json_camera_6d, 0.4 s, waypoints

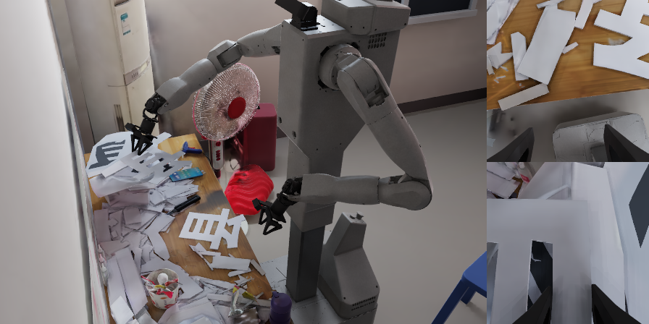R -459 -46 2047, -39 92 1, -79 -34 51, 32. L 80 259 1879, -53 76 38, -20 -55 81, 58. Base. Head 0 60. Camera 1411, 0 -83 -56
{"right": {"position": [-0.459, -0.046, 2.047], "rotation": [-0.475, -0.189, -0.860, -0.789, -0.340, 0.511], "gripper": 0.032}, "left": {"position": [0.080, 0.259, 1.879], "rotation": [-0.826, -0.350, -0.443, -0.201, -0.551, 0.810], "gripper": 0.058}, "base": [0.000, 0.000, 0.000], "head": [0.000, 1.050]}

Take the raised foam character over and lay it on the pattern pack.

{"right": {"position": [-0.536, -0.086, 2.107], "rotation": [-0.484, -0.201, -0.851, -0.789, -0.319, 0.524], "gripper": 0.026}, "left": {"position": [0.080, 0.259, 1.879], "rotation": [-0.825, -0.350, -0.443, -0.201, -0.551, 0.810], "gripper": 0.059}, "base": [0.000, 0.000, 0.000], "head": [0.000, 1.050]}
